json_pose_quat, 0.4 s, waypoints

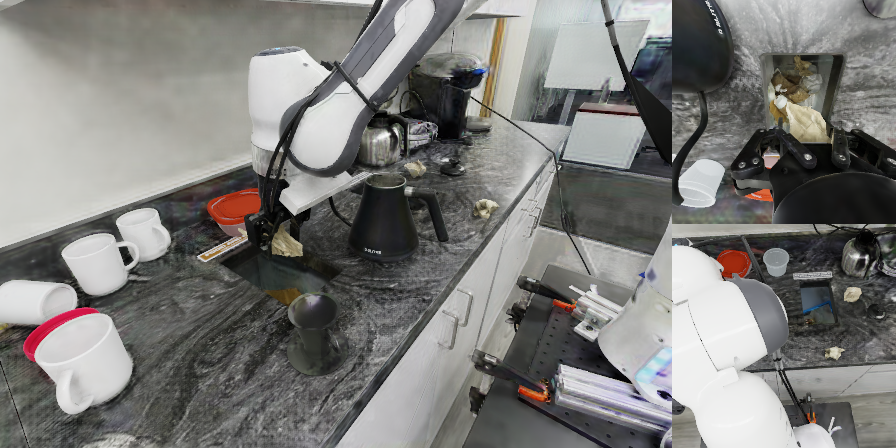R 583 250 48, 15 1 -99, -1 100 1, 67. Camera 143 576 401, 58 -65 -50, -76 -65 -4
{"arm": {"position": [0.583, 0.250, 0.048], "rotation": [0.077, -0.006, 0.997, 0.005], "gripper": 0.067}}

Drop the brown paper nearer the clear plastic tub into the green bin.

{"arm": {"position": [0.554, 0.249, 0.036], "rotation": [0.083, -0.009, 0.996, 0.002], "gripper": 0.028}}
